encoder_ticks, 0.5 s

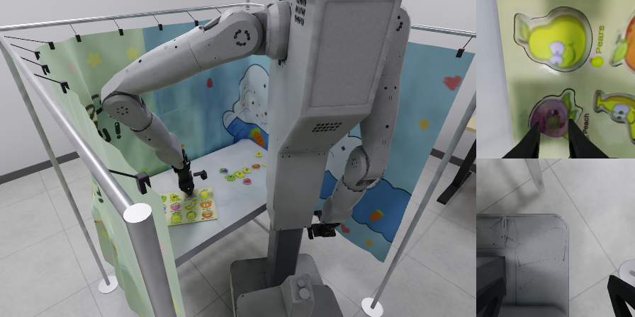R joints 22 0 0 39 0 6 0, 85 -210 -210, 39 0 -92, 0 -100 0, 89. L joints 4 68 -68 -87 -2 13 22, 228 435 32, 5 -13 -99, -100 -8 -4, 25. Torso joints -52. Base. Head 17 69. Camera -868 325 968, 82 -10 -56, -12 -99 0
2299,2051,2053,2491,2044,2115,2044,89,2091,2817,1280,1060,2031,2195,2304,25,-52,0,0,2048,2245,2832

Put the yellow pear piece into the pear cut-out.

2299,2051,2053,2491,2044,2115,2044,89,2091,2838,1283,1030,2035,2209,2307,33,-52,0,0,2048,2245,2834
